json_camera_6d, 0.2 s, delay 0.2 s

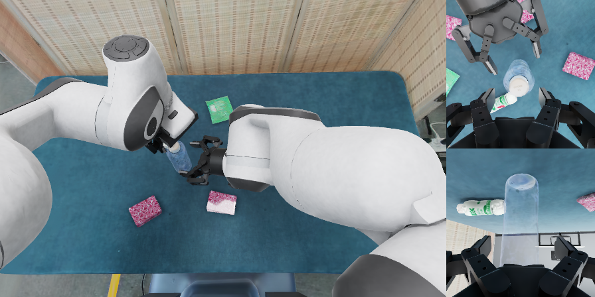R -106 30 780, -82 -5 57, -30 88 -36, 85. L -139 -25 701, 2 40 92, -62 73 -30, 60. Camera 843, -3 -38 -92
{"right": {"position": [-0.106, 0.030, 0.780], "rotation": [0.481, 0.468, 0.742, -0.305, 0.882, -0.359], "gripper": 0.085}, "left": {"position": [-0.139, -0.025, 0.701], "rotation": [0.784, 0.561, -0.264, -0.620, 0.726, -0.297], "gripper": 0.060}}

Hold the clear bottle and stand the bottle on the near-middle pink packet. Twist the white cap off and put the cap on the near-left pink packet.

{"right": {"position": [-0.125, 0.029, 0.806], "rotation": [0.495, 0.469, 0.731, -0.308, 0.882, -0.357], "gripper": 0.085}, "left": {"position": [-0.138, -0.013, 0.717], "rotation": [0.787, 0.563, -0.254, -0.617, 0.733, -0.286], "gripper": 0.060}}
